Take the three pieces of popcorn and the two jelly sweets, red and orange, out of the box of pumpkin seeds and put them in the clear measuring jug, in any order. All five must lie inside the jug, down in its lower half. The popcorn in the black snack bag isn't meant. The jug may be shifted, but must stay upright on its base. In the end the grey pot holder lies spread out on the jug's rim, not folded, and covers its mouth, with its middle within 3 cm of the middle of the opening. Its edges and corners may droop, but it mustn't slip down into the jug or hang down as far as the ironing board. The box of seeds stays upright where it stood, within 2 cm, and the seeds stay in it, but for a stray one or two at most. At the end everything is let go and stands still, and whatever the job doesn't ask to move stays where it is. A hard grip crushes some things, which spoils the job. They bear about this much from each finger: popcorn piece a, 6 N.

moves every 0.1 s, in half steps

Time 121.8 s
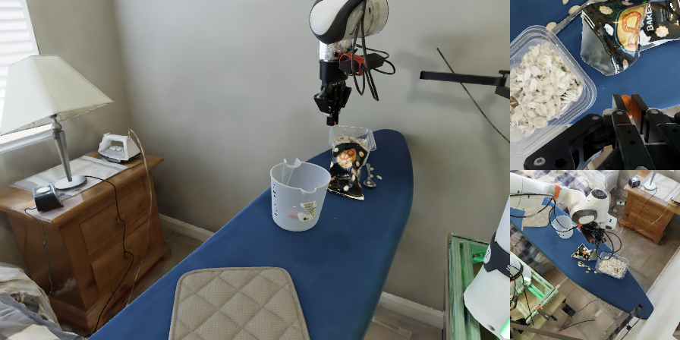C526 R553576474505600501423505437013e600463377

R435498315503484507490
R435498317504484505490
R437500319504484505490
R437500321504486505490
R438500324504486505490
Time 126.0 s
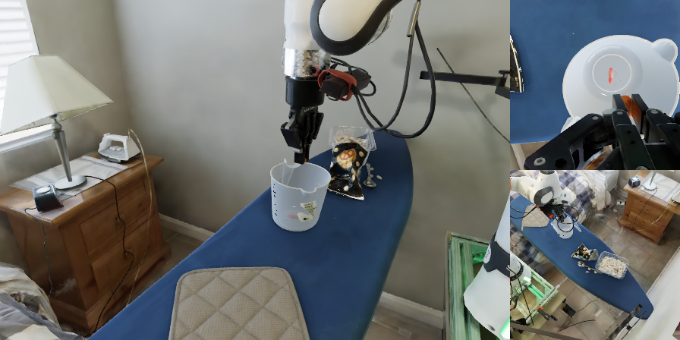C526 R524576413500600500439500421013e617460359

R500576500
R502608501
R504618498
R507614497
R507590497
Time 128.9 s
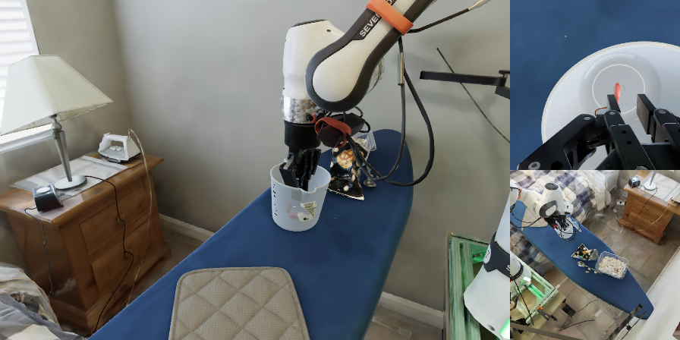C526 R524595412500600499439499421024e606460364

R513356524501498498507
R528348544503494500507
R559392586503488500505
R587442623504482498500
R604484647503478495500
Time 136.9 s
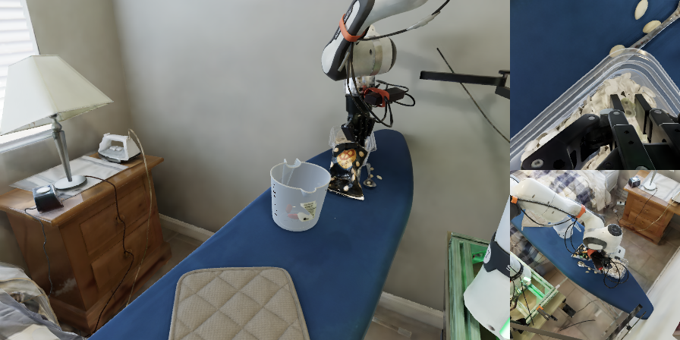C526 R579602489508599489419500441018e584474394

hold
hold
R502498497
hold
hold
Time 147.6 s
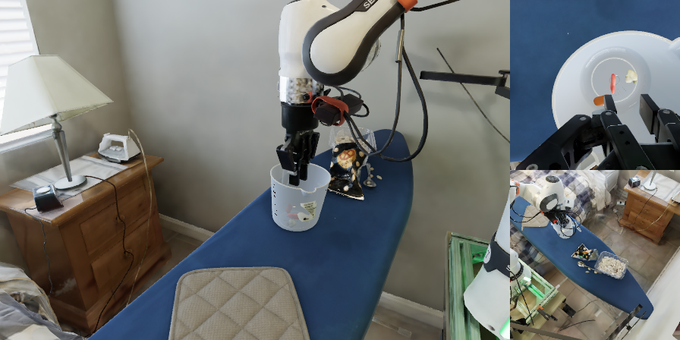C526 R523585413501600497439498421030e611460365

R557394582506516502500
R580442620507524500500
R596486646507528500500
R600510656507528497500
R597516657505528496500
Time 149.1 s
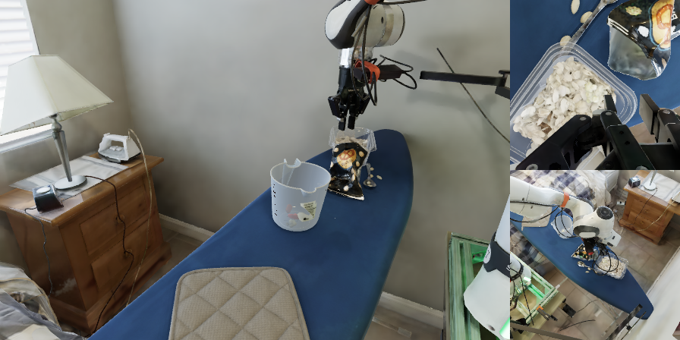C526 R567583485498600498410497457030e597465382

R537552587505502493500
R523536558503500495500
R513520536
R510510524
R507506517
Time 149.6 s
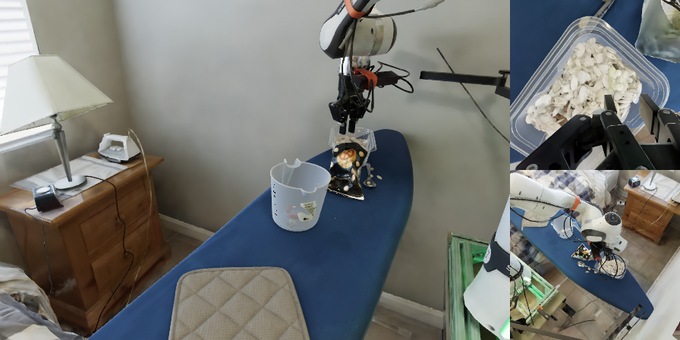C526 R570588493500600498410499457030e589469388

R510504514
R509504511
R509506511
R504506508
R501504506
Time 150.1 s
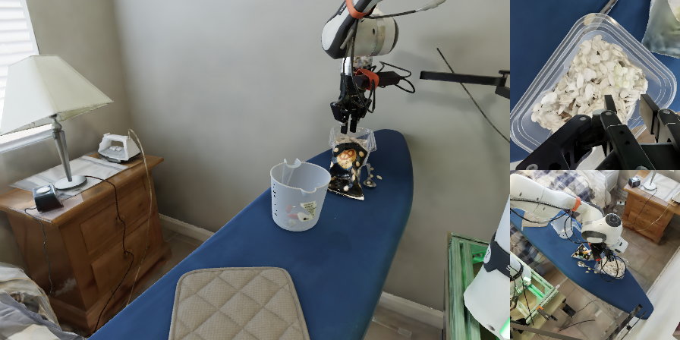C526 R571588494500600499410500457030e590469389

R499504502
R497502500
hold
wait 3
R501512496500492500500
R499524492500482500500
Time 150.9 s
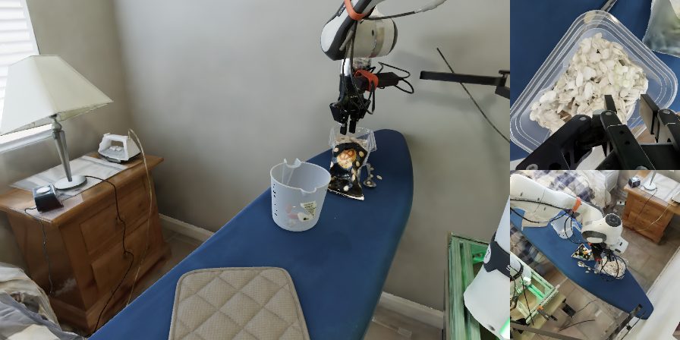C526 R571589495500600500410500456030e589470390

R499538492500482500500
R500548490500488500500
R501550488500494500500
R502548490
R502540490
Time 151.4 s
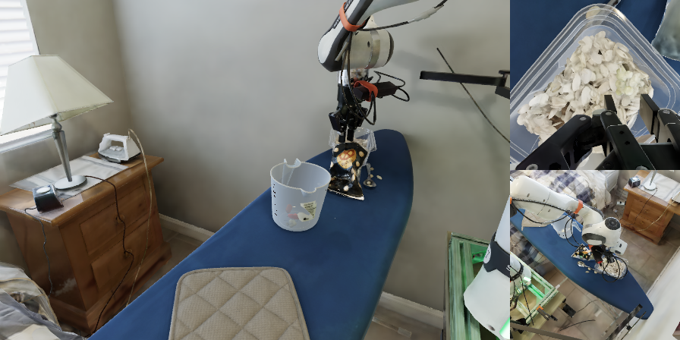C526 R570596494501600500413500450030e586472392

R501532491
R501528491
R501524491
R502524490
R502524490
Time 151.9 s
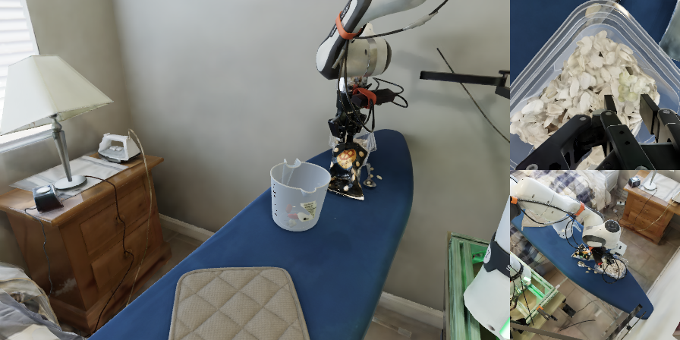C526 R570601495501600500413501450030e585473394

R502518490
R502512490
R502506490
R502504490
R502502490499500502470
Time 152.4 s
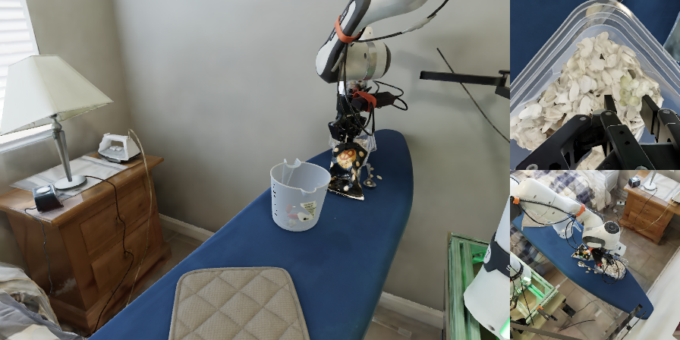C526 R570603494501600500413501450029e584474395

R501502491499500502470
R500498493499500502473
R499496494502500501483
R498496496502500501488
R498496496502500501488
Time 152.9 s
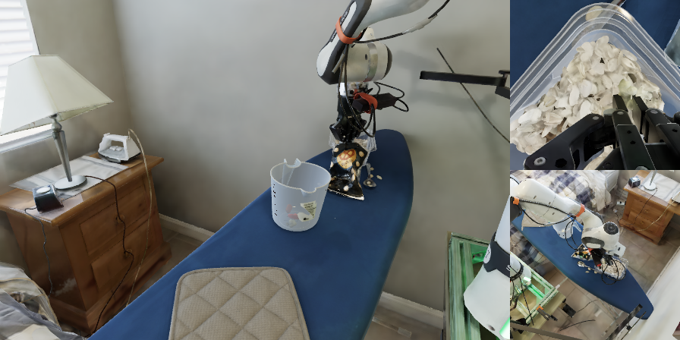C526 R571603494500600500413500450013e584474395

R498496496500500500488
R500496497
hold
hold
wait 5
R499478502
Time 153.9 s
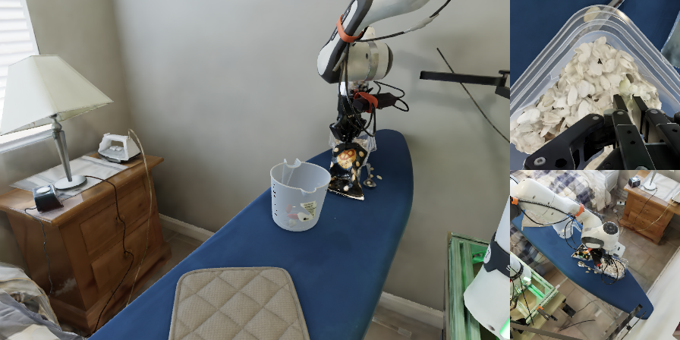C526 R570603493500600500413500450013e585473394

R499456502
R494418498
R490384493
R474364464
R458358434499502502490
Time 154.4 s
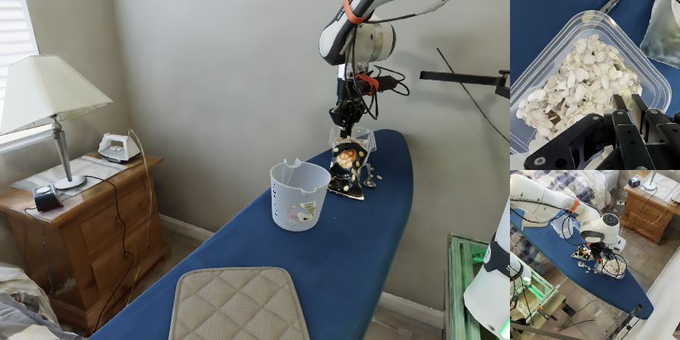C526 R568588492501600501414501448013e591468387

R440390391499494502490
R427426358499486502490
R421464334497482500490
R418486325497480500490
R421494324499480502490
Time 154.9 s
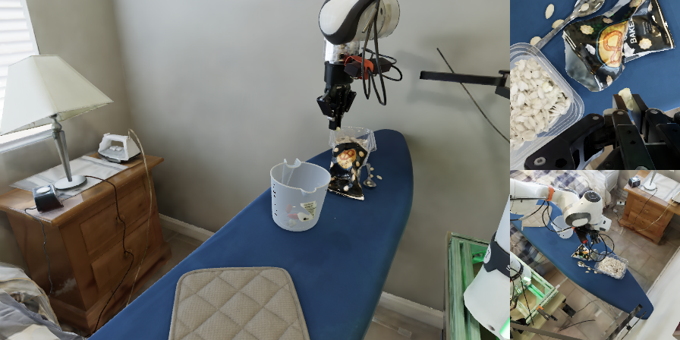C526 R553577467501600500421501439012e606462373

R422494330499482502490
R424492334500482503490
R423490338502482501490
R422492340502482501490
R423492343502482501490
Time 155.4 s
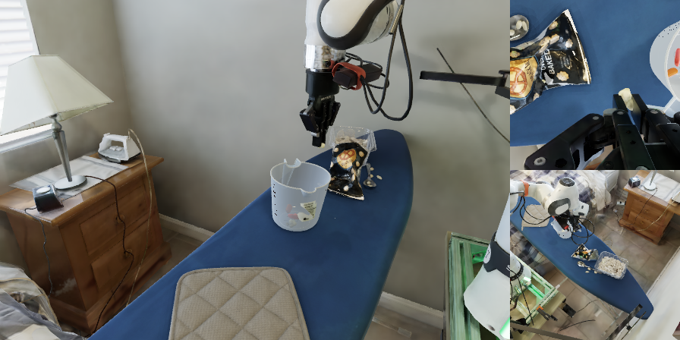C526 R536576435500600499431500427012e617460364

R428494356502484501490
R434494368502484501490
R450494401502490501490
R463496427500494500490
R479496461
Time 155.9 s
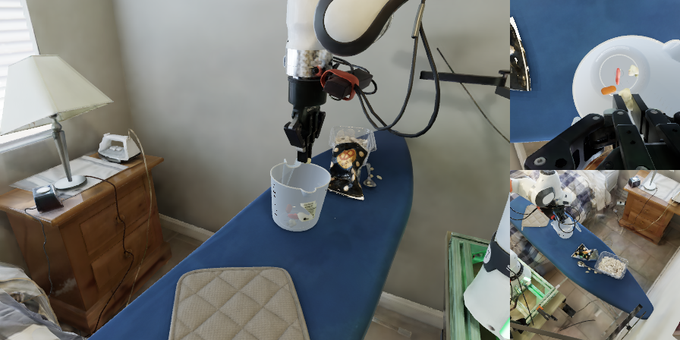C526 R525576414501600501440501420012e620460361

R490498483
R495498494
R495498497499506502490
R495498497499506502490
R495498497499506502490
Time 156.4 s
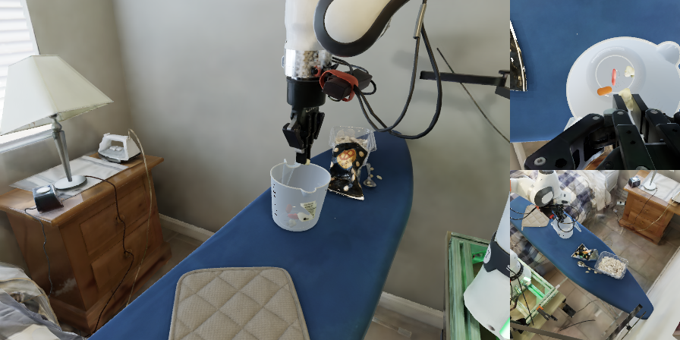C526 R525576413501600501440501420012e620460361

R495498497
R495498497
R495500497
R497500498
hold
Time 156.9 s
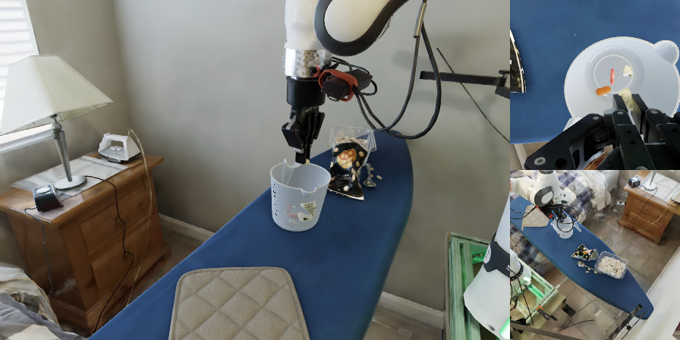C526 R524576412500600501439501421012e620460361

hold
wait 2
R499520502
R497540500
R497576500
R499608502
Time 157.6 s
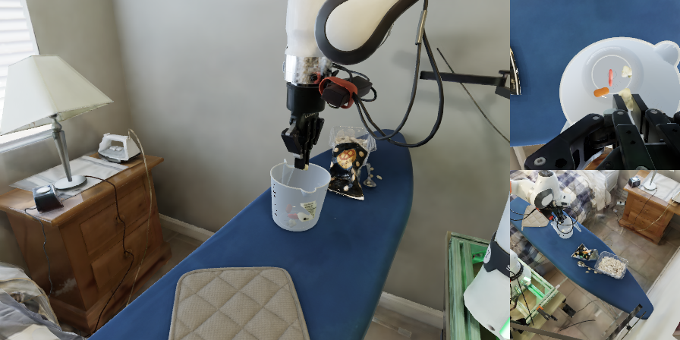C526 R524580412499600501438500421012e618460361

R499618504
R500616507
R499596509
R499576509
R497550508
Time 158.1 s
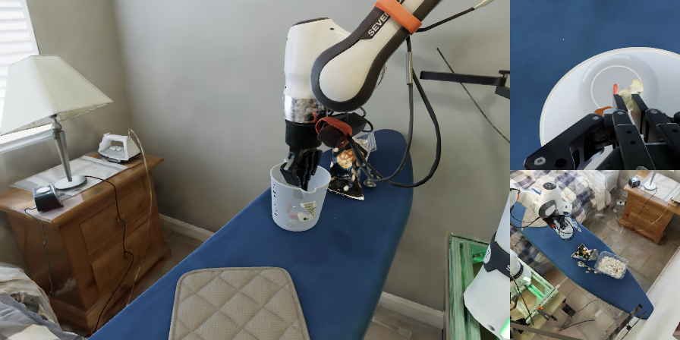C526 R524597411500600501437500422012e607460365

R499528509
R499514509
R499508509
R500506507498494499516
R500506507498494499516
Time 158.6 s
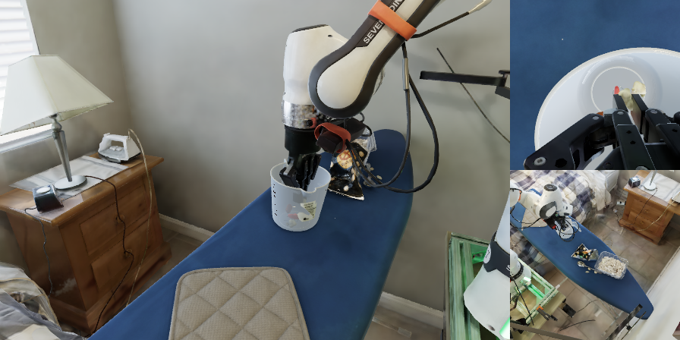C526 R524599412500600501437500422016e604460366

R500506507498496499516
R498506506498496499507
R497504505
R495502504
R496500502
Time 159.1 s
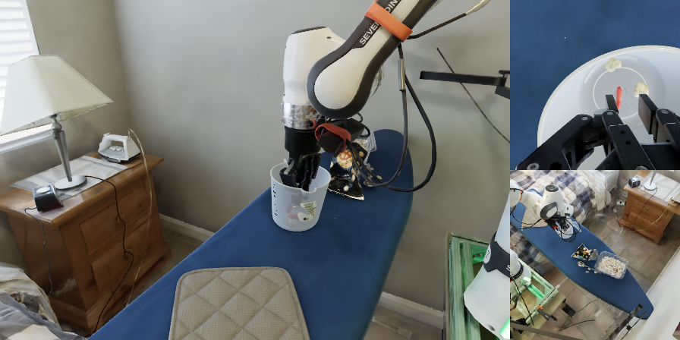C526 R524600412500600500439500421027e603461366

hold
hold
hold
R501480498
R501460498
R503418500
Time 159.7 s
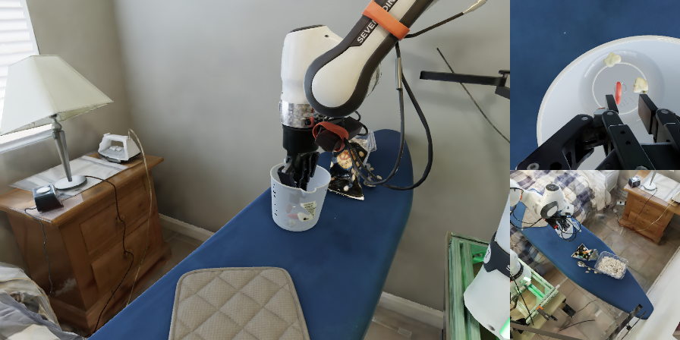C526 R523598413500600500439500421027e604461366

R505380496
R519356511500506500500
R533346526503512500500
R565388568503532500500
R592434606505548496500
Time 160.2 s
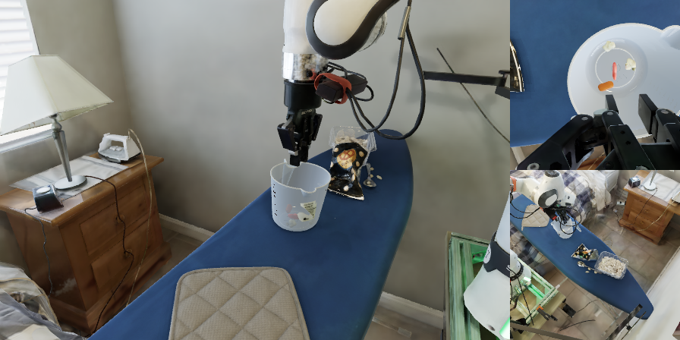C526 R523578416498600498436497423027e616460362

R609478633505560496500
R614504644505564493500
R610512646503564492500
R602514647504564491500
R597516651504564491500
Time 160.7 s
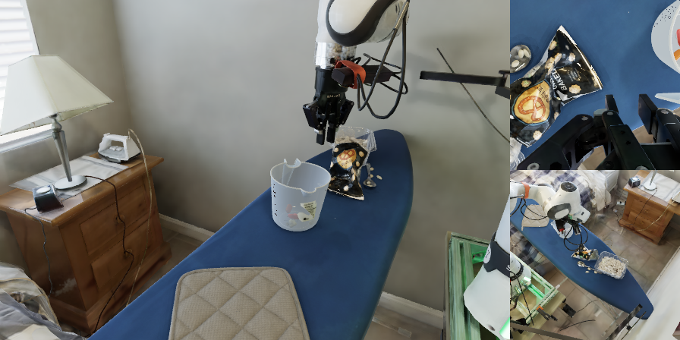C526 R544576443497600498411496455027e618460364

R595516653506566492500
R593520653503566492500
R591522652502568494500
R588530650502566494500
R586538649502564494500
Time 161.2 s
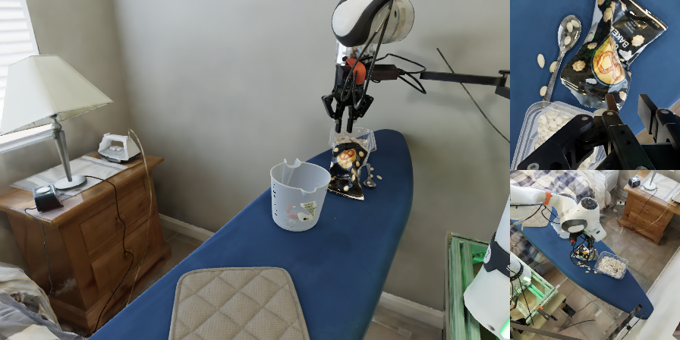C526 R561579470497600499400497492027e608461373

R576548635502546494500
R567558623500530493500
R549554593499514494500
R536548570499506494500
R522530545
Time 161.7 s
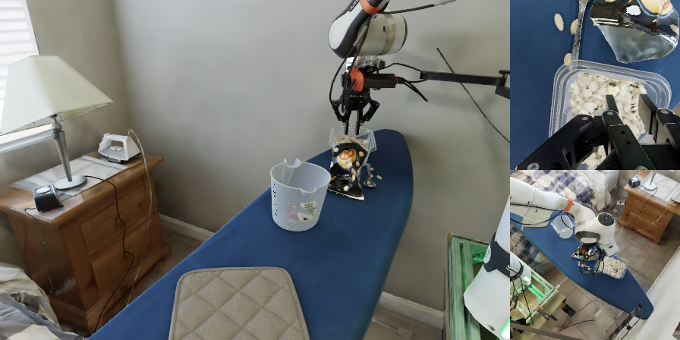C526 R572588488499600500400499508027e596466385

R513516526
R508504513
R507500507
R509498504
R508500503
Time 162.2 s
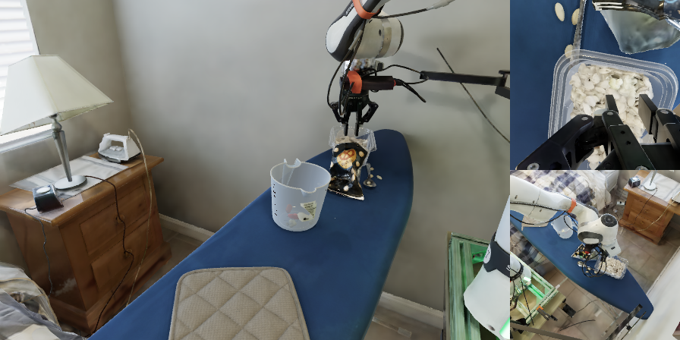C526 R572589490501600500400501508027e594467387

R509500501
hold
hold
R497500498
R495500497
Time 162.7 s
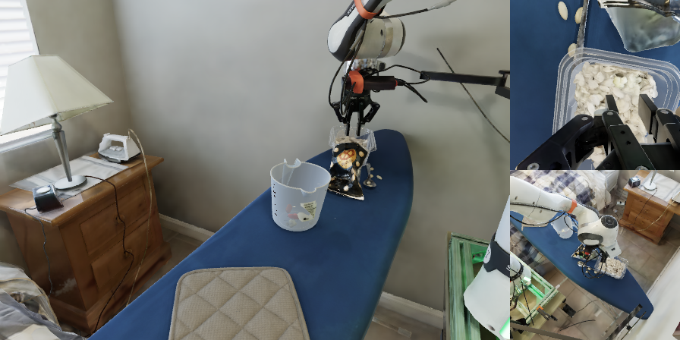C526 R573589491500600500400500508027e594467387

hold
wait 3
R501512496
R501526491
R501540491
R501550491
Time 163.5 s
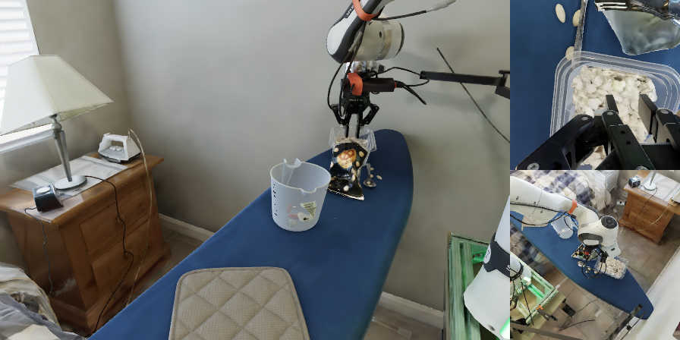C526 R573591490500600499400500509027e593468388

R502554494
R502552497
R504544498
R504536498
R504532498
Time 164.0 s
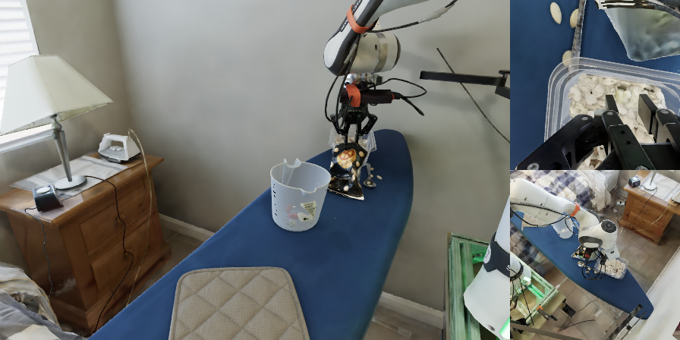C526 R573598490501600499400501509027e590470391

R502530497
R502528497
R502528497
R502522497
R504516498
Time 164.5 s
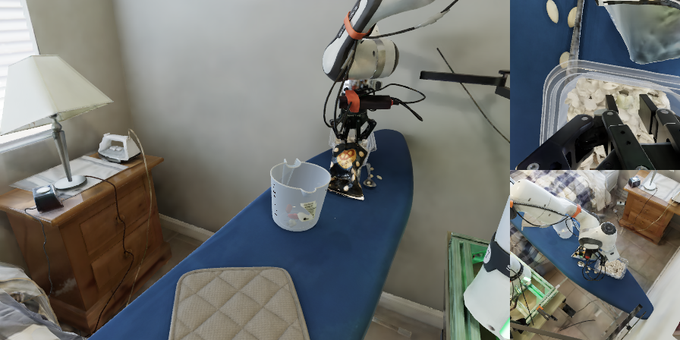C526 R573602490501600499400501509027e589471393

R504512498
R502508497
R502506497503500502473
R502506497502500501473
R503506495502500501475
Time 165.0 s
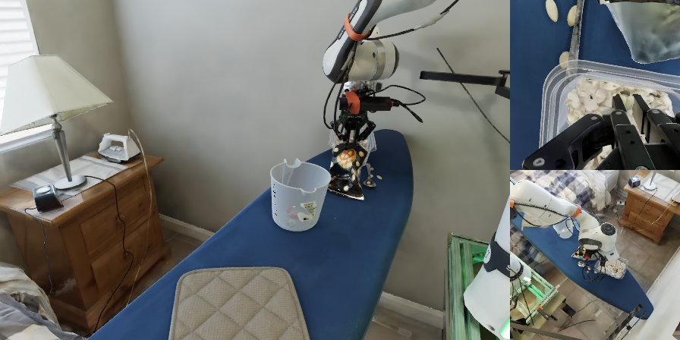C526 R573603490500600499400500509014e589471393

R503504495502498501485
R501502496500498500487
R501500496500500500487
R500498497500500500487
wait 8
R500476500
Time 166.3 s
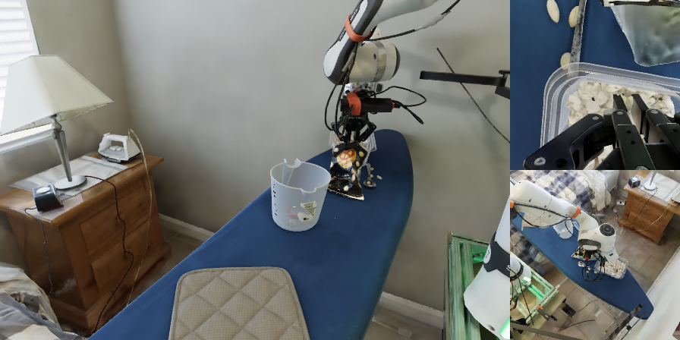C526 R573603489500600500400500508013e589471392

R500456503
R497418498
R496388492
R481366465
R465358439
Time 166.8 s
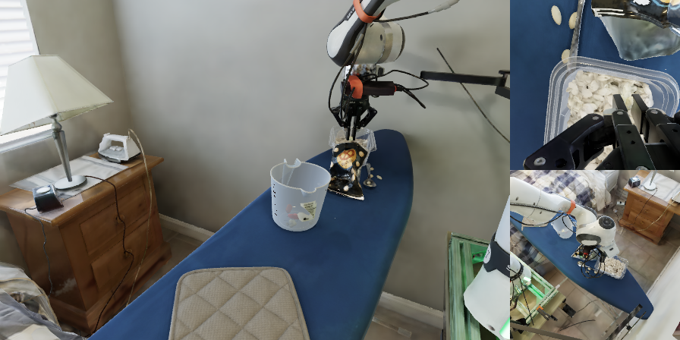C526 R571589488499600501400499507013e596467386

R443388401498482496490
R427424370500460497490
R420462346500448497490
R418484335498444496490
R419494333498442496490
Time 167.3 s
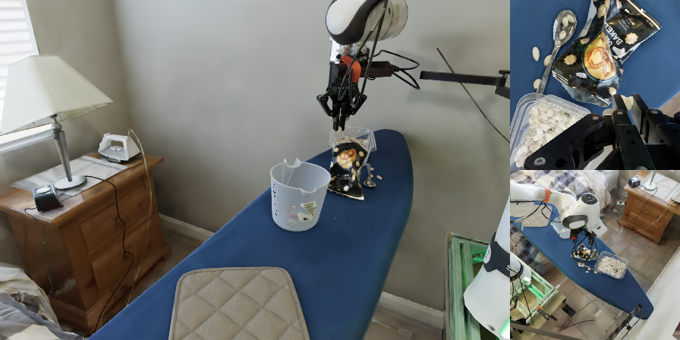C526 R554577465499600500402499480013e609461371

R419494338500440497490
R421494341500438497490
R422492347501438498490
R422492350501438498490
R421492351501438498490
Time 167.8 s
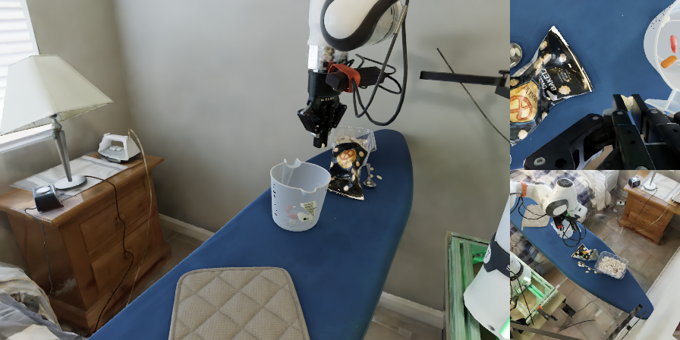C526 R538577437499600500415499447013e617460363

R426492365501442498490
R431492376501446498490
R448494407500460497490
R461496434500470497490
R480496466498482499490
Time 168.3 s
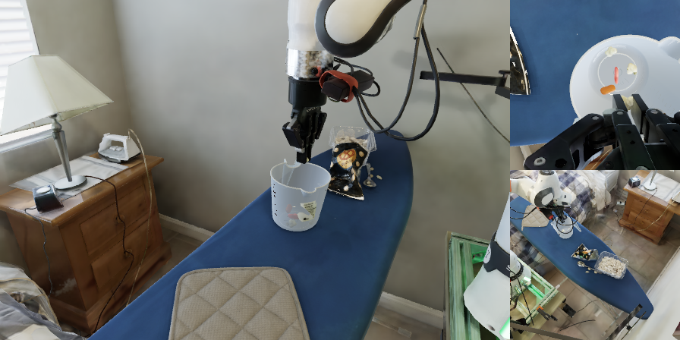C526 R525576414499600501436501424013e620460360

R492496487497490498490
R497496498
hold
hold
hold
